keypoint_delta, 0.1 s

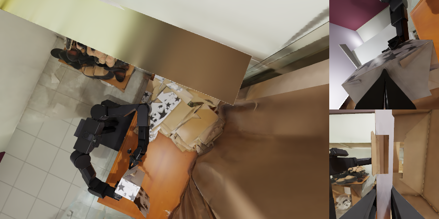R -317 1265 -465, 36 -29 89, 93 0 -38, 22. L -268 1220 -370, -55 1 -84, 43 86 -27, 0. Camera 1629, 0 100 7, 100 0 0

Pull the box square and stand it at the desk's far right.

R499498503511503495484502507 L542500523509504495508504494
